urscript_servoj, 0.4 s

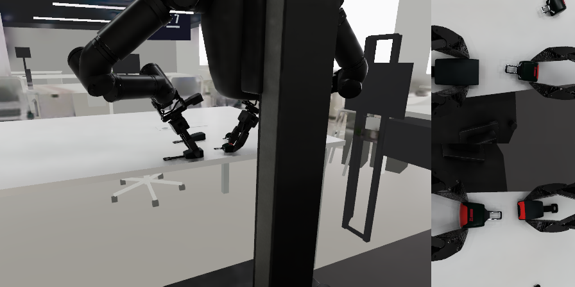R joints 0 -38 37 -126 21 49 60, 281 -77 20, 6 50 -87, 99 -13 -1, 51. L joints -20 50 -56 -123 -4 47 -50, 287 82 15, -3 -47 -88, -100 5 0, 50. Camera -782 470 373, 88 -39 -27, -41 -91 0
servoj([0.0041, -0.6697, 0.6500, -2.1971, 0.3739, 0.8556, 1.0430]) # right
rq_move(115) # right
servoj([-0.3443, 0.8760, -0.9791, -2.1458, -0.0670, 0.8258, -0.8763]) # left
rq_move(118) # left

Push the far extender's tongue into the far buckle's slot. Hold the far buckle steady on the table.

servoj([-0.0411, -0.6412, 0.7007, -2.1714, 0.3972, 0.8580, 1.0593]) # right
rq_move(179) # right
rq_move(177) # left
